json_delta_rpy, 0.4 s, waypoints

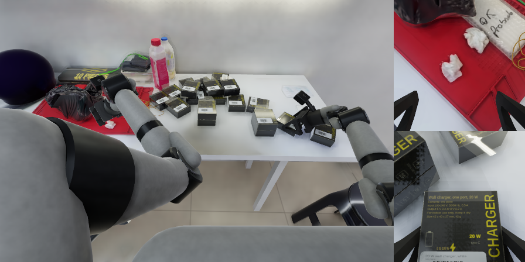R 636 -314 22, 50 50 -71, 71 -71 0, 73. L 605 369 95, 48 44 -76, 67 -75 -1, 84. Base. Camera 64 63 562, 70 0 -72, 0 -100 0

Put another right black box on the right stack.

{"right": {"position": {"x": -0.3, "y": 7.3, "z": 24.8}, "rotation": {"roll": 0.1, "pitch": 0.3, "yaw": 0.0}, "grip": 0.65}, "left": {"rotation": {"roll": 0.1, "pitch": 0.0, "yaw": 0.0}, "grip": 0.95}}
